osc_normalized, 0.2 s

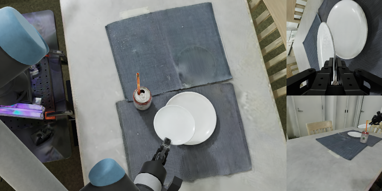R 521 -319 165, 47 63 -62, -37 -49 -79, 5. Camera 439 -363 1132, 4 21 -98, 98 -18 0

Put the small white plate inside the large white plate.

[0.114, 0.082, -0.172, 0.003, 0.003, -0.070, 1.00]
